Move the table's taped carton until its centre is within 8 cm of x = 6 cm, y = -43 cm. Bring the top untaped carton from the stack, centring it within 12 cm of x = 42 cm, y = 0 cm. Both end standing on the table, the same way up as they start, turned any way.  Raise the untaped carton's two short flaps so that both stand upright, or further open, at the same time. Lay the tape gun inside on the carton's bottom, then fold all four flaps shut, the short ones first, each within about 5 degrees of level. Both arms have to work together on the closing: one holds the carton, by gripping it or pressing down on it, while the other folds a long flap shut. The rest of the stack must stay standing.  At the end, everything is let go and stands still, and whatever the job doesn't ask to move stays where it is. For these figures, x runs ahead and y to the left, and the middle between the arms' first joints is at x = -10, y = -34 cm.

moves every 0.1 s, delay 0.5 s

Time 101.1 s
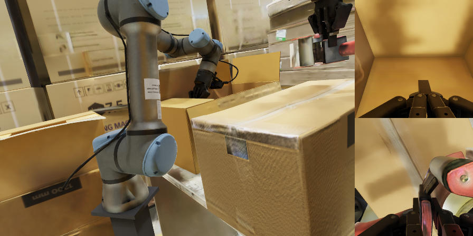C512 R602505421500600501485499599019 L505547503452582468555500417001

R487500558503466500490 L461449475
R486500558503466500490 L455460471
R487500556503467500490 L447477466
R487500553503469500490 L444486464
R490500542502476500490 L454494470
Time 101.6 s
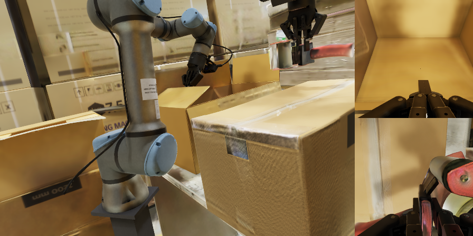C512 R597505445499600505441495581019 L501526500452582468555500417001

R493500530502482500490 L467495478
R497500514501491500490 L485498490
R498499506501496501490 L493499496
hold
hold
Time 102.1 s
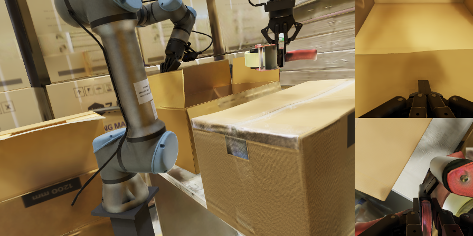C512 R591505472495600508408493537019 L477511485452582468555500417001

hold
hold
R493499511 L502487503
R486500521502500501490 L504475506
R473501542504500502490 L505458510501500499500
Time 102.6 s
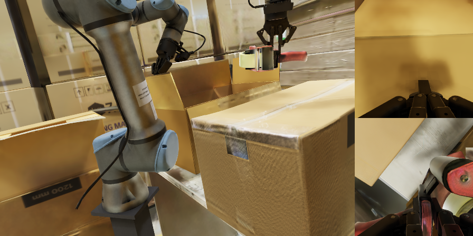C512 R590505475494599509405492530019 L474511482452582468555500417001

R465503554506500503490 L505451511502500497500
R458502565507500503490 L494457506507500490500
R458503565507500503490 L484469500510500484500
R459505563507500503490 L468484490516500476500
R461509560506500503490 L462490486518500472500
R470521546503500501490 L461501484518500473500
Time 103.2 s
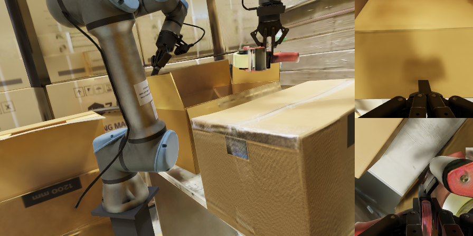C512 R584505484492599512405489530019 L475501484453582469555500417001

R477530535500500499490 L468507488515500477500
R488550519495500497490 L479525492510500485500
R493562512492500496490 L487538495507500491500
R499575503489499494490 L496542498502500497500
R499577500489499493490 L499535499
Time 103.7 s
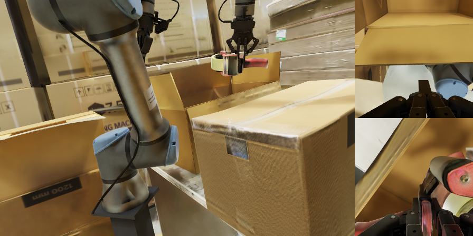C512 R566507512487597522406481529019 L464490482481597487555500417001

R500580498488500493490 L501519500
R501579498489500494490 L501508500
R501572499492500496490
R501565499495500498490
R501560499
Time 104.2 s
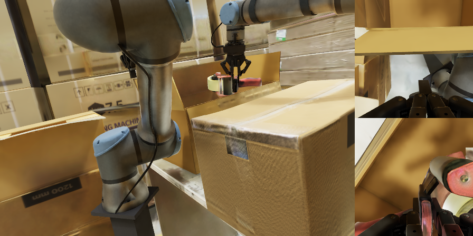C512 R561531520493599513405489530019 L456503480500600500555500417001

R501560499
R501550499
R500541499
R500526499
R500520499
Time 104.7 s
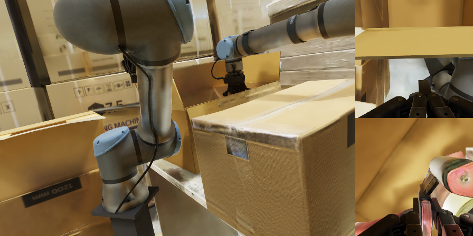C512 R561563519499600500405499530019 L456506479500600499555500417001

R500510500500500499514
R500506500500500499514
R500502500500500500514
R500502499500499500508
R500502499
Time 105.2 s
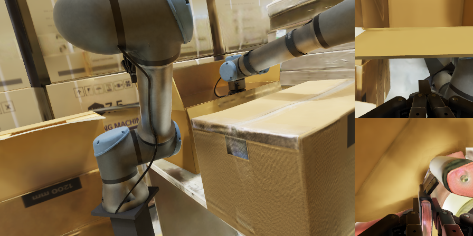C512 R561582519499600500405500531019 L456506480500600500555500417001

hold
hold
hold
R500488499
R500476499
